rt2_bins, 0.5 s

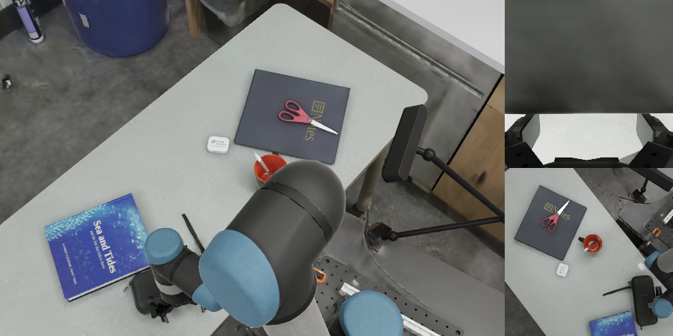R 371 120 27, -15 14 -98, -67 -75 0, 80. Camera 51 342 1304, 26 -43 -86, -85 -52 0

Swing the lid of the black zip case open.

0 128 128 126 128 128 128 14
